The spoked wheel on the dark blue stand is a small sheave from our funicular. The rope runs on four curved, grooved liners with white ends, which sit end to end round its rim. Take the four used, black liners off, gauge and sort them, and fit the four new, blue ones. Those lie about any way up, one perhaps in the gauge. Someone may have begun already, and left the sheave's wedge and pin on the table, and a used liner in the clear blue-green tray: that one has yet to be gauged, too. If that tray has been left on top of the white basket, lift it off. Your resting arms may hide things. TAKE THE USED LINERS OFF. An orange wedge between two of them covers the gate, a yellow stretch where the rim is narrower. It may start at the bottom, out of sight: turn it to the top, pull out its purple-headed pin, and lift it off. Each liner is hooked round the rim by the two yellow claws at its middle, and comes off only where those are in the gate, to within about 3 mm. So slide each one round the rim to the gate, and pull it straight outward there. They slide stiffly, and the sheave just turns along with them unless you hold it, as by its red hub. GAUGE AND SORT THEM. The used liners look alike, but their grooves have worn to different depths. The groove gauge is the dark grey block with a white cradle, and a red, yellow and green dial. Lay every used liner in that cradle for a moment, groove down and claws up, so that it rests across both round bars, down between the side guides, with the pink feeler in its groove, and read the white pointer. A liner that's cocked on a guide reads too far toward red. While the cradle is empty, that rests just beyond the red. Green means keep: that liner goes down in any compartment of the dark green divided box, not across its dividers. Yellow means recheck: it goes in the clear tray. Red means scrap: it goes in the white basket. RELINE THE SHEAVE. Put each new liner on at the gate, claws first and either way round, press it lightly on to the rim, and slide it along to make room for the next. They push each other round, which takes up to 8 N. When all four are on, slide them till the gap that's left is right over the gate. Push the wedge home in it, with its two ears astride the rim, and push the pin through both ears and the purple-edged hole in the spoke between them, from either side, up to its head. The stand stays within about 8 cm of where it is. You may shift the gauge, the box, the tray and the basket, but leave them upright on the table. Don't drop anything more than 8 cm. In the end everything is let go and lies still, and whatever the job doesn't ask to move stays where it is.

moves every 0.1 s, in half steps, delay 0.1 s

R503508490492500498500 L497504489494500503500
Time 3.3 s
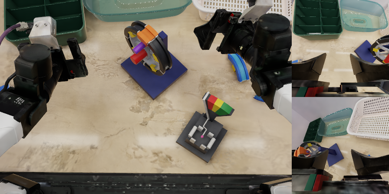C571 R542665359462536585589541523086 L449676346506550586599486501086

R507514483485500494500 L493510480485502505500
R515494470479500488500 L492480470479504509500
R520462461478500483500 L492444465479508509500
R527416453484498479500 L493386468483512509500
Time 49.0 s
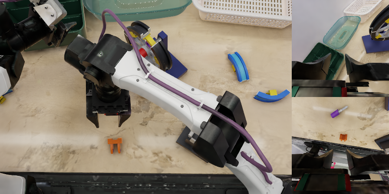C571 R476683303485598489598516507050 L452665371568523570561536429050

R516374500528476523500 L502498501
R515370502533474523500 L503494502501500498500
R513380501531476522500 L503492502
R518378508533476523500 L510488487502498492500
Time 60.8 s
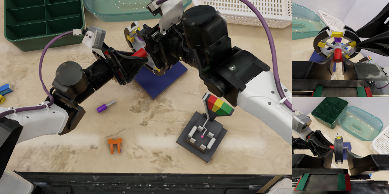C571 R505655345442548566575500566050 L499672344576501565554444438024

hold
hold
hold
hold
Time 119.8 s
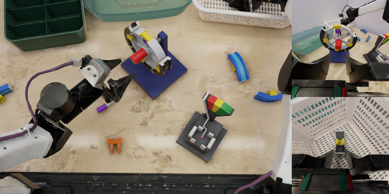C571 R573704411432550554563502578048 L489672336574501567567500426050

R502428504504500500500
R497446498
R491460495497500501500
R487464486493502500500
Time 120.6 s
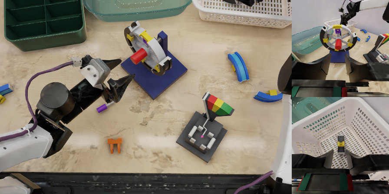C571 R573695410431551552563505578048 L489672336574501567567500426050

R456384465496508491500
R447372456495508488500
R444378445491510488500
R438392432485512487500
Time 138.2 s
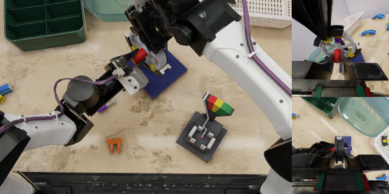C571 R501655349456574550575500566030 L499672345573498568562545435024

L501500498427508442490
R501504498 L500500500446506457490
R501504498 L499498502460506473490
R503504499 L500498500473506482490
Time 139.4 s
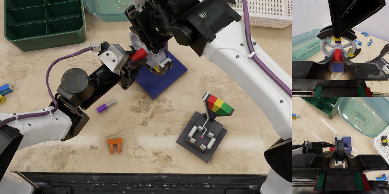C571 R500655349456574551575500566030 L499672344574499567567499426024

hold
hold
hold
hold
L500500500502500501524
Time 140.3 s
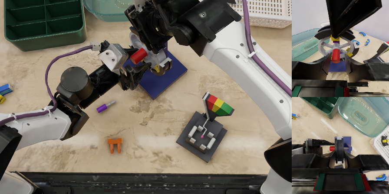C571 R500655349456574550575500566030 L500672343577500564564497423047

L479500492502496501500
L461502475
L443504458499496502500
R501500498 L438502455
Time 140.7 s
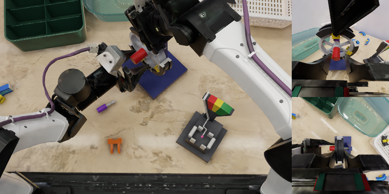C571 R501656349456574550575500566030 L497673341576501565564497424047

R502502497498500499490 L443498458
R505496496 L460504473500496500500
R505490496497500498490 L471514479
R507484492 L484516488
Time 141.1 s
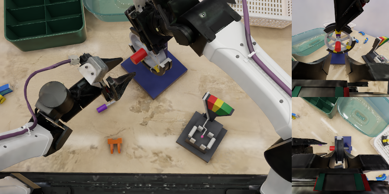C571 R501656349456575550575500566030 L490671336576498565565498424047

R509476489494500494490 L488514493
R505468491 L490512497
R503460495498500499490 L490514497
R502458501 L490514497
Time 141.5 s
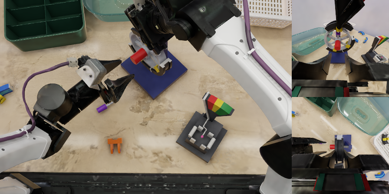C571 R501655348458578547575500566030 L489671335576498565565498424047

R502452501507500504490 L490514497
R499450502508500507490 L492510498
R494448506511500509490 L495506501
R491448511513500510490 L496504502
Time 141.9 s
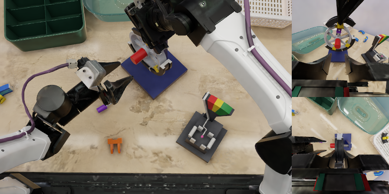C571 R502653348459579546575500566030 L488672334576500566565497424047

R487448515515500511490 L496502502
R487452518515500511490
R488456516513500510490
R490460513513500510490
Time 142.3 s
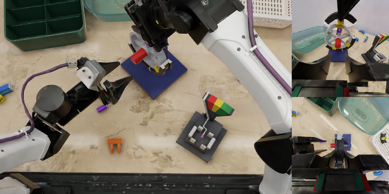C571 R502651348459578546575500566030 L488672334575500566566497425047

R490460513513500510490
R491462511513500510490
R491462511513500510490
R491462511511500509490
R491462511511500509490
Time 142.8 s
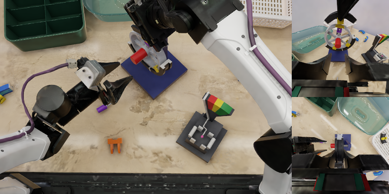C571 R502651348459578546575500566030 L488672334575500566566497425047

R494466510511500509490
R496482507507500504490
R499492502
R501496498
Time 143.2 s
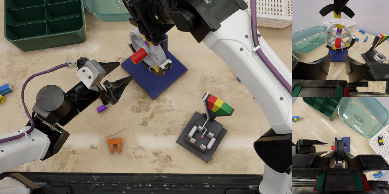C571 R500647350456575550575500566030 L488672334575500566566497425047

R504496498
R504496498
R504496498
R504496498
R504498498
R504496498
R504498498
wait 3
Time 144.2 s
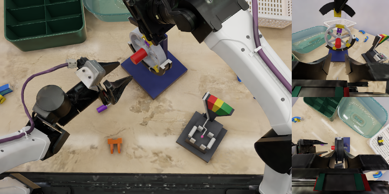C571 R500646350456574551575500566030 L488672334575500566566497425047

R500504500
R500506500
R500506500
R505506496495500497490 L499506495502500508514
R508506491493500496490 L496512491505500515514
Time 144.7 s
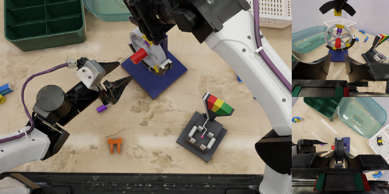C571 R501645350456574551575499566030 L488672334575500566566497425049

R505492491495500497490 L487496471515500525511
R499478495 L481480457525502533500
R493476496494500506490 L480454447536502534500
R489492498488502509490 L486442444541506533500
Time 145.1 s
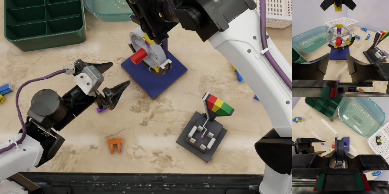C571 R501640349455573552575499566030 L485669331574501567567507426062

R489524496480502507490 L491466456532504532500
R487530486471504513490 L493478461529502533500
R484526479465506521490 L497478461530502531500
R486524480465508524490 L500476468528502528500
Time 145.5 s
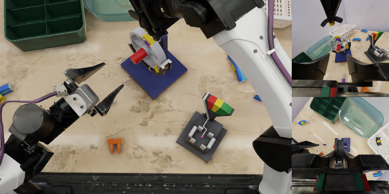C571 R501637348452572551576504565030 L482657323575493565564528429062

R491520476461508528490 L503458467536502525500
R492514470456510532490 L507448472542502527500
R492510470463508527490 L510456478535502523500
R495500465461508531490 L517442482541502521500
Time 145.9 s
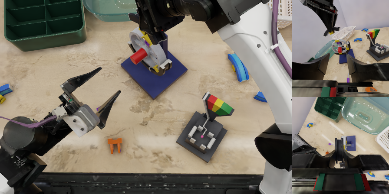C571 R501639347448573545578518560030 L482651318577489563561543433062

R495492458459508534490 L522428485546502520500
R497486454454510540490 L532418484554502522500
R498484455451512541490 L539414485561504522500
R496482456450512543490 L546424492563502523500
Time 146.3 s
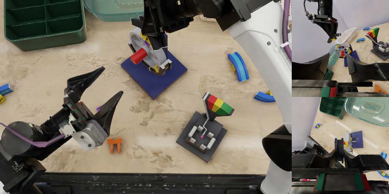C571 R502639343442572537578537551030 L484644315580485559555560441062

R491482456450510543490 L552432498565502524500
R490482457449510544490 L556442503560504521500
R491478460449508544490 L555444504556506519500
R491476460449508544490 L542446503543506509500
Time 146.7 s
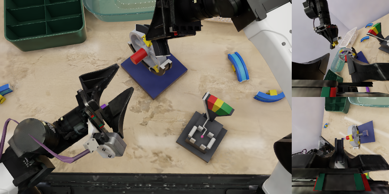C571 R504638338432569526573560532030 L492641314584484552541581458062

R491472460450508543490 L534448497532506505500
R492474458448506542490 L524450491524506498500
R494472459447506543490 L519446488520508493500
R495472460447506543490 L515454490516506493500
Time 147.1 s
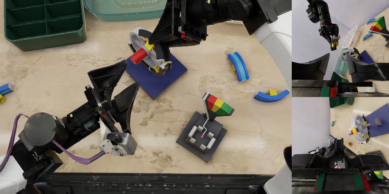C571 R506636333423562518564576513030 L495641316585485551536587466062

R497472461445506542490 L515458490513506494500
R496470463446504541490 L514462492512506495500
R495468465450502538490 L517462491512506495500
R494472471458498533490 L514466492510506494500
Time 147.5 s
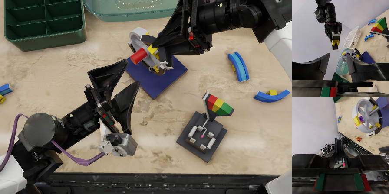C571 R507635329416553510552585491030 L495639316585483550537587468062

R497480473465498528490 L510478494506504497500
R500486477470498524490 L505490496
R502492476470498520490
R503492479476496518490
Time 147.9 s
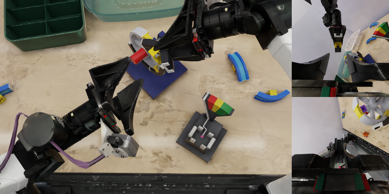C571 R507634326411546506544587477030 L497635315586479547538588470062

R501494482480496514490
R501494487484496512490 L499504502
R499492490487494511490 L499504502
R499492490490494510490
